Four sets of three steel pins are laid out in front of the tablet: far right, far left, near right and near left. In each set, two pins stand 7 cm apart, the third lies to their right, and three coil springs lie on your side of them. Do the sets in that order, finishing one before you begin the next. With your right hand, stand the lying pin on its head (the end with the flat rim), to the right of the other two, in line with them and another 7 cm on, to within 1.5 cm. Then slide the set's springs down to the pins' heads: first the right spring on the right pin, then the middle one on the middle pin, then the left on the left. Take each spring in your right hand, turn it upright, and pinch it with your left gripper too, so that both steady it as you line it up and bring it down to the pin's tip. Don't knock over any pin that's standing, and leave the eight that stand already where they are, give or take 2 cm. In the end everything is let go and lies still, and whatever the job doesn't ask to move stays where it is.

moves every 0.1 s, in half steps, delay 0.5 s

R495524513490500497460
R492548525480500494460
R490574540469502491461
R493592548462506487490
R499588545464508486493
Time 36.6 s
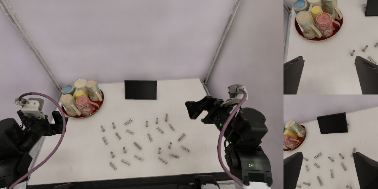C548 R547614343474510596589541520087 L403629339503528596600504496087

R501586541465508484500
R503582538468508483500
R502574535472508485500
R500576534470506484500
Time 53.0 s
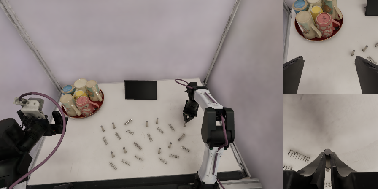C548 R561702377507599513590500456010 L403629339503528596600504496087

R476448576564486477491
R474440572566488478491
R471434573567490479491
R469426568569492480491
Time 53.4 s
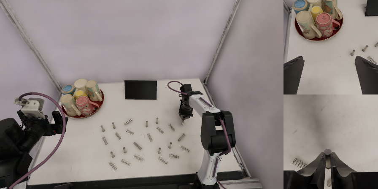C548 R557704382513594533595498468010 L403629339503528596600504496087

R467422564572494483491
R465416554573498486491
R463412549574500487491
R465406541577502490491
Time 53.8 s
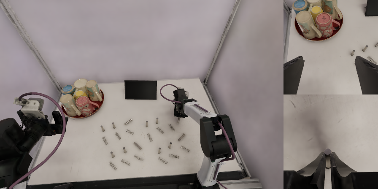C548 R551704387517583553597494478010 L403629339503528596600504496087

R465402533578504493491
R468404522578506498491
R468402513580508501491
R474416502578510507492
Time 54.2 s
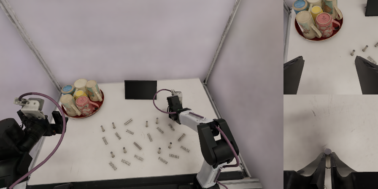C548 R544703389518568571598491484010 L403629339503528596600504496087

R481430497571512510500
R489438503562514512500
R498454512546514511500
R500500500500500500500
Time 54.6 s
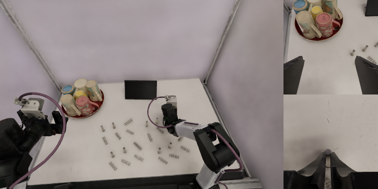C548 R537700388517547586598489486005 L403629339503528596600504496087

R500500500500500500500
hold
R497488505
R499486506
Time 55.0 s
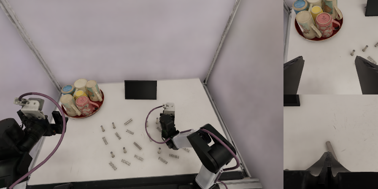C548 R533697385517524595599493484000 L403629339503528596600504496087

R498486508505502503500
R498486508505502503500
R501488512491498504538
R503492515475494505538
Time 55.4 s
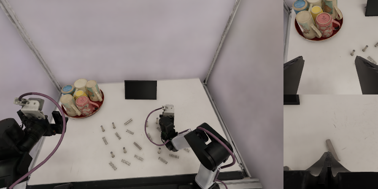C548 R533699384517524595598492484000 L403629339503528596600504496087

R501494519461488505532
R502490522455488508500
R502504514449486507500
R501520503441484505500
R500526496437484503500
R501524494439484504500
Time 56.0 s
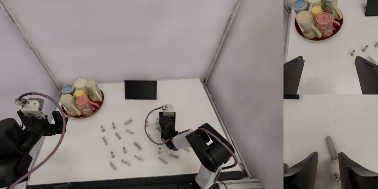C548 R533700384516529594598490486037 L403629339503528596600504496087

R501526494437484503500
R505538491436484503500
R506542488434484502500
R508538484434482502500
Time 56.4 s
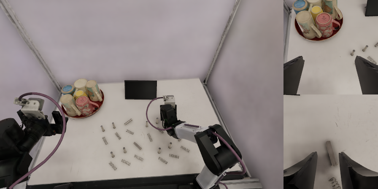C548 R534697389510549587599490494039 L403629339503528596600504496087

R507530483434482502500
R508526484436482503500
R508524480436482503500
R510526476436482501500
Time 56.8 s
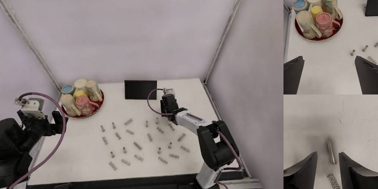C548 R534697391504568573600492502039 L403629339503528596600504496087

R510522472441484501500
R510518472448486500500
R510514467462490500500
R509508469472494501500
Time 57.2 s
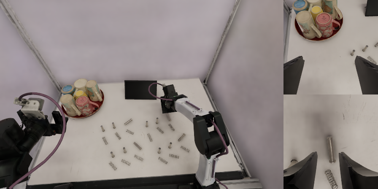C548 R534700393499585553599495510039 L403629339503528596600504496087

R508504472481496501500
R507500483487498502500
R506500492492498503500
R506500497495498502500
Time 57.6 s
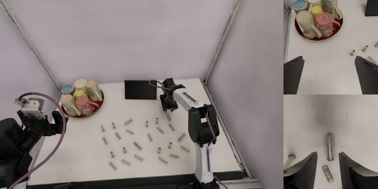C548 R535702394496594533599498516039 L403629339503528596600504496087

R505500498
hold
hold
hold
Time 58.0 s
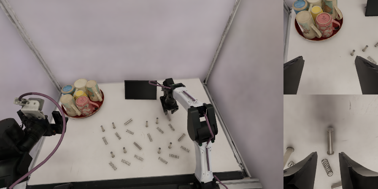C548 R535703391496596526598499518039 L403629339503528596600504496087

hold
hold
hold
R501528498498500499500
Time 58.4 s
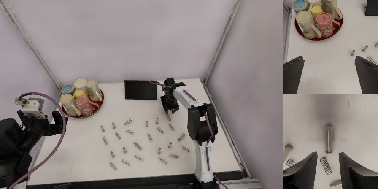C548 R536703391495597524598500519039 L403629339503528596600504496087

R503558495
R503572495
R503578495496498498500
R501554503
R498532508
R499516506504500500493
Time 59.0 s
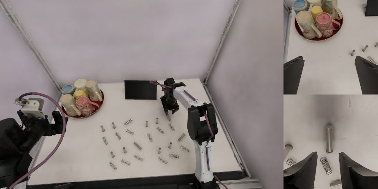C548 R536703390495597523598500519039 L403629339503528596600504496087

R501512503504500500493
R501512498503500499495
R502512496
R501508498
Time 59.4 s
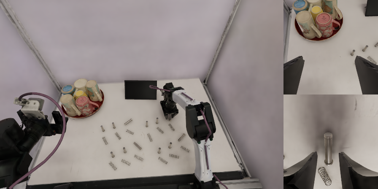C548 R537712389496598520598500520039 L403629339503528596600504496087

R500504500
R500504500
R500504500
R500504500503500499493
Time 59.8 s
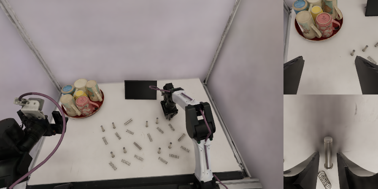C548 R536713390496598521598500520032 L403629339503528596600504496087

R500504500503500499493
R498502499502500501490
R496502498502500501495
R496502498502500501476
R496502495499500502479
R496502495499500502487
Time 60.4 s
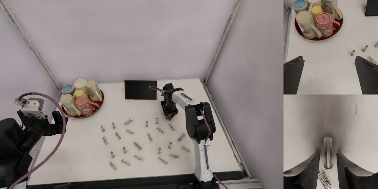C548 R537714390496598521598499520028 L403629339503528596600504496087

R496502495499500502491
R496502495499500502491
R496502495499502502491
R501472489
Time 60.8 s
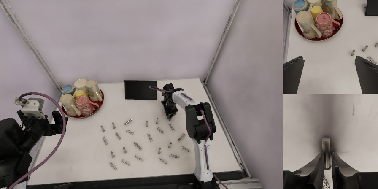C548 R537714390497597522598499520012 L403629339503528596600504496087

R508442484
R532436465
R552428448
R569426441
R577444443
R574470444
R570496444
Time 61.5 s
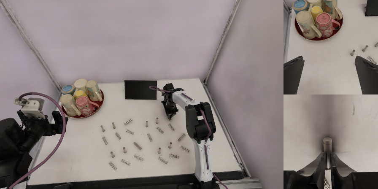C548 R537714389496598521598499520010 L403629339503528596600504496087

R558518458504496500491
R550528474511496501491
R530518500513496500491
R515504515516496499491
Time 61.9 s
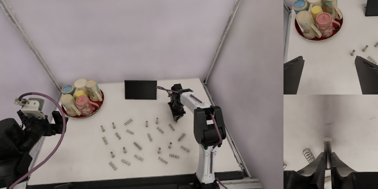C548 R547708380496598520598500518010 L403629339503528596600504496087

R510500516510496498491
R510502516508498497491
R511502514506498497491
R512502515507498495491
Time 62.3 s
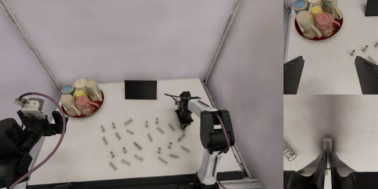C548 R555713370496599515599501517010 L403629339503528596600504496087

R512502515507498495514
R512500515507498495510
R511498514506500497511
R513498514507500495500
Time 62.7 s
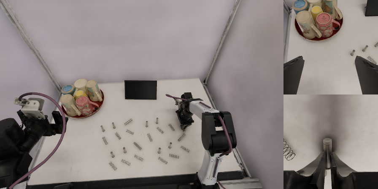C548 R556714370494598519598502518010 L403629339503528596600504496087

R513496514505500494518
R513492514505500494518
R514476512505500494513
R514460507503500495500
R513444514491500491500
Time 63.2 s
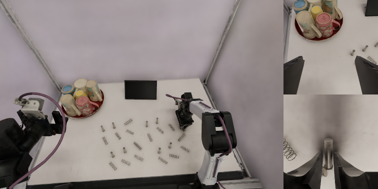C548 R555714370493598519598503519020 L403629339503528596600504496087

R510428519480500490500
R510426528469502486500
R509448514454500485500
R508476489443500484500
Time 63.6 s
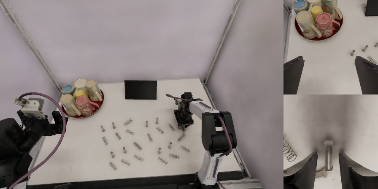C548 R555713371493598521598503519038 L403629339503528596600504496087

R508488472441500483500
R506494463451500486500
R507494461464500488500
R508496463474502489500
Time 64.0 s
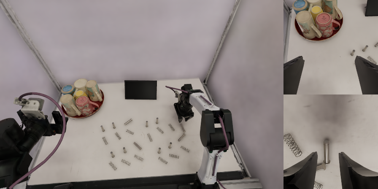C548 R555704379494598518598502519038 L403629339503528596600504496087

R508498475480502490500
R506500488485502490500
R506500492489502492500
R506496489491502491500
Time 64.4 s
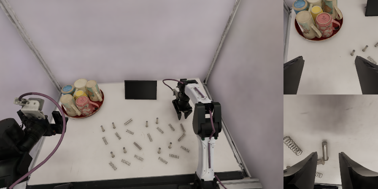C548 R555705381498600498598502519038 L403629339503528596600504496087

R506490489493502492500
R506486489493502492500
R506486489493502492500
R506486489495502493500
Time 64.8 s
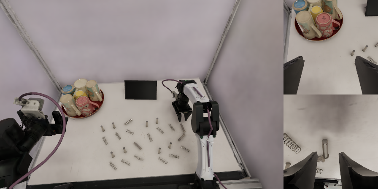C548 R556706379499600491598503520038 L403629339503528596600504496087

R505488491495502493500
R504494493496500495500
R503496495
hold
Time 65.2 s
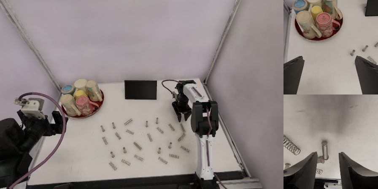C548 R556707379500599489598502519038 L403629339503528596600504496087

hold
hold
hold
R495516493
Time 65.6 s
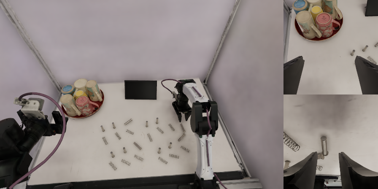C548 R556705378503599488598500519038 L403629339503528596600504496087

R491528486497500501500
R490540481
R489544486497502501500
R491542495
R492540503
R495534504
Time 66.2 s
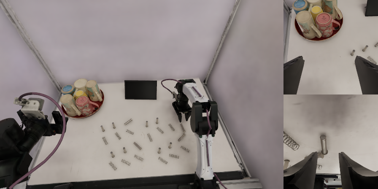C548 R556706377503599486598500519038 L403629339503528596600504496087

R495526504
R495518504502500501494
R495514504502500501494
R496512503502500501495
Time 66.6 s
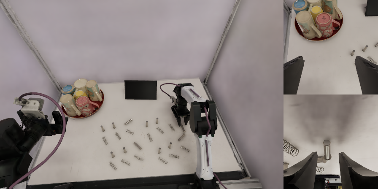C548 R555711373504598482598500519038 L403629339503528596600504496087

R497508501
R500506500
hold
R500502500
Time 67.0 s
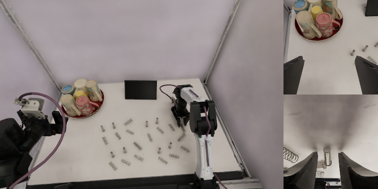C548 R555714374504598483598500519035 L403629339503528596600504496087

hold
R500502500500500500492
R498500499500500500492
R498500499499500502490
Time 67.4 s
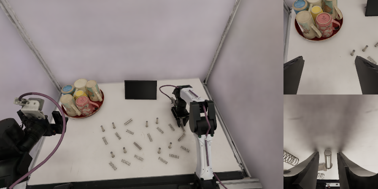C548 R555715374504598483598499519032 L403629339503528596600504496087

R498500499501500503495
R497500501501500503476
R497500501501500503479
R497500501501500503487
R497500501501500503491
R497500501501500503491
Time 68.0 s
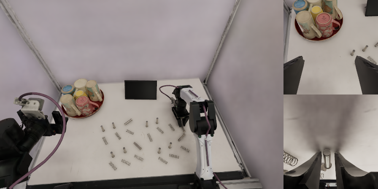C548 R555715374505598483598499519023 L403629339503528596600504496087

R497500501501500503491
R496480500
R496458500
R501434503506500501491
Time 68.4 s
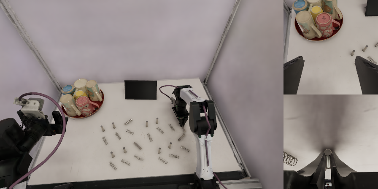C548 R555715374505598483598498519010 L403629339503528596600504496087

R505410507513498498491
R504404522529496492491
R499402538542492488491
R493416553553492485491
R488438562559492481491
R486460567559496481491
R486468574564498481491
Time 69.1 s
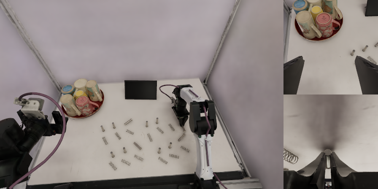C548 R555713374505599484598498519010 L403629339503528596600504496087

R484462579567502483491
R481452585573504486491
R477442587578506489491
R475436586579506491491
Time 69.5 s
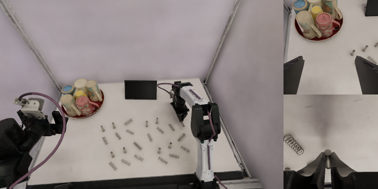C548 R553705378508600501597492522010 L403629339503528596600504496087

R474430581580508494491
R472424580581510497491
R470418575581512500491
R470412570582514502491
